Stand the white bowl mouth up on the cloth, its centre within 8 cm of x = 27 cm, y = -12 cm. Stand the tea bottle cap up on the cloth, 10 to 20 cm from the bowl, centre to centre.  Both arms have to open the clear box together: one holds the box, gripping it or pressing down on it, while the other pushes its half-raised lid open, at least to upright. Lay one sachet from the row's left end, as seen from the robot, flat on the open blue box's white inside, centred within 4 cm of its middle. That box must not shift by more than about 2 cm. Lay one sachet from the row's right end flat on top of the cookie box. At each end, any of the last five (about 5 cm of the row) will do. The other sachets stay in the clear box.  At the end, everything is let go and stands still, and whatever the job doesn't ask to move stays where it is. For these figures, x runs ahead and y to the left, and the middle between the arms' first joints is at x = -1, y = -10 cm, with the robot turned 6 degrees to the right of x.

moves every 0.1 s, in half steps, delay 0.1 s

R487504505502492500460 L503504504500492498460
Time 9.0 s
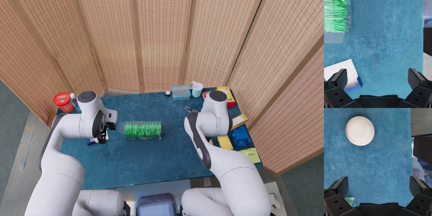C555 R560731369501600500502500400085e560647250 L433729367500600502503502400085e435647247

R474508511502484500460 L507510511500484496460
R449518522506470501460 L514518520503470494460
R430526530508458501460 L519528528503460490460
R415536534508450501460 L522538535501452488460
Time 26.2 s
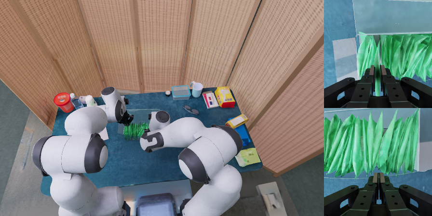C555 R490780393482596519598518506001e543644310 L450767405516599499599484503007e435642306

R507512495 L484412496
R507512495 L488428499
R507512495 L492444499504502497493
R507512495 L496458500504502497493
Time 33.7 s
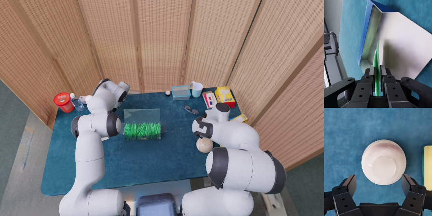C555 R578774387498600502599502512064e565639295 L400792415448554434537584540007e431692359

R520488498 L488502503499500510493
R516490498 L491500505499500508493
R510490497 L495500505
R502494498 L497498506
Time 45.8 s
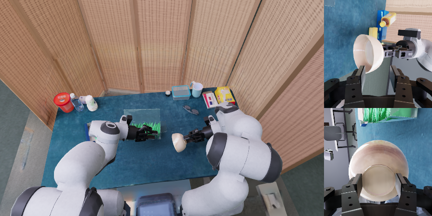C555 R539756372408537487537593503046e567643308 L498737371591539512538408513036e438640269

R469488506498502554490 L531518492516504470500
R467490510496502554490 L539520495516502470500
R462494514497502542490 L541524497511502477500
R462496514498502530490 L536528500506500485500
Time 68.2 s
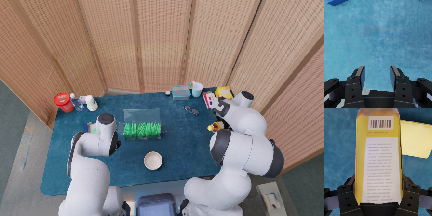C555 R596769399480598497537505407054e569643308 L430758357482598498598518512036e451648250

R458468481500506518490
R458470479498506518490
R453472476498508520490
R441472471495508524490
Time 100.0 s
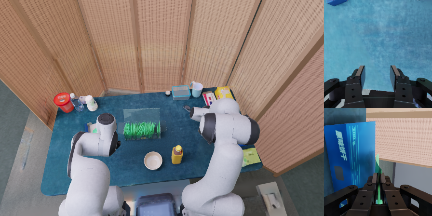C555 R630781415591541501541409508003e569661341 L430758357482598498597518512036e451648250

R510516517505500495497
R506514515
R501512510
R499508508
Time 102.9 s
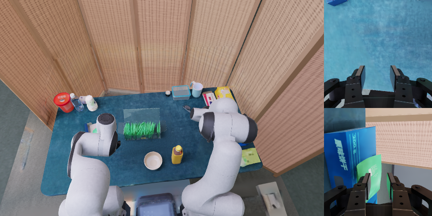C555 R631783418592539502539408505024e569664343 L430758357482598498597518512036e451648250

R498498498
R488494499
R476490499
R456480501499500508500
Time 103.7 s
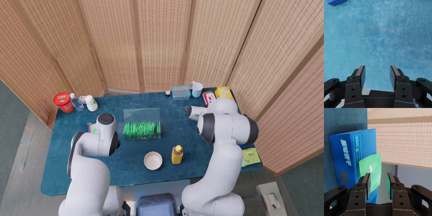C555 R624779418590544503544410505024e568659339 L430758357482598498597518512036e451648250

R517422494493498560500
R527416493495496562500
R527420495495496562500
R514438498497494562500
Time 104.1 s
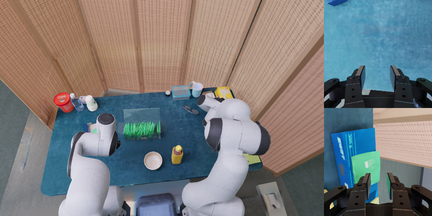C555 R628767417572570501570428506024e571650325 L430758357482598498597518512036e451648250

R506454503497492562500
R499470508499490560500
R499478512499490560500
R498486518501492542500
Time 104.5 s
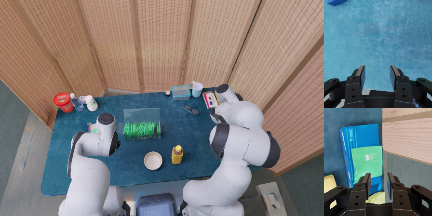C555 R630760414548588499588452508024e572646317 L430758357482598498597518512036e451648250

R499492524503492527500
R495498528503492512500
R491504527503494508500
R491504527503494508500
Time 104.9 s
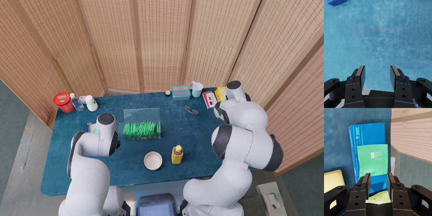C555 R630759414541591499591459509024e573646315 L430758357482598498597518512036e451648250

R495504526503496508500
R499502522503496506500
R504502519
R505504513
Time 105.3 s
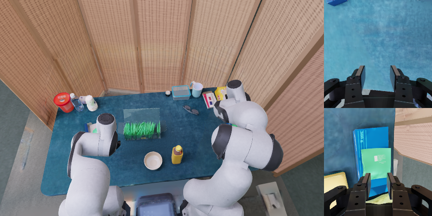C555 R629758416538593501592462510024e573646316 L430758357482598498597518512036e451648250

R503506506
R500504502
hold
hold
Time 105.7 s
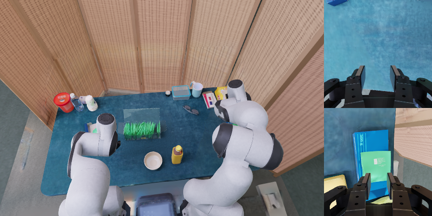C555 R630759417537593501592463511024e574647317 L430758357482598498597518512036e451648250

hold
hold
hold
hold
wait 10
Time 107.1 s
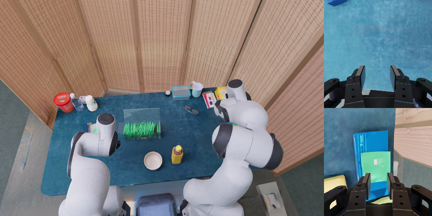C555 R630759418537593502592463511024e574647317 L430758357482598498597518512036e451648250

R500502496
R500502496
hold
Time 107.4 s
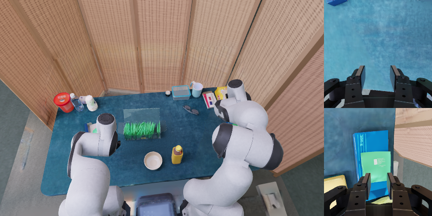C555 R630759418537593502592463511024e574647317 L430758357482598498597518512036e451648250

done
